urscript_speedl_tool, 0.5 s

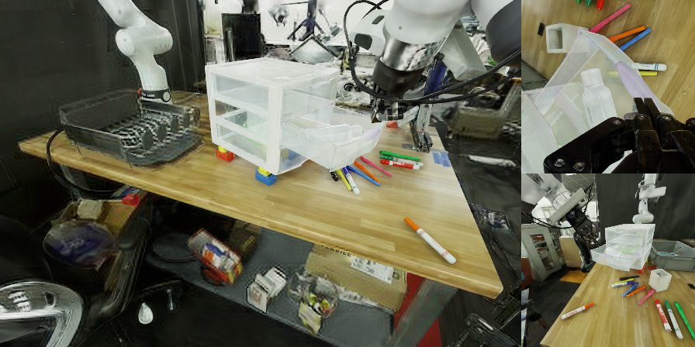R 259 188 536, 17 83 54, 1 54 -84, 0. Camera 445, 1 54 84, 100 -1 0

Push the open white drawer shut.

speedl(in_tool([0.011, 0.048, 0.010, 0.72, -0.07, 0.07]), a=5)
rq_move(254)
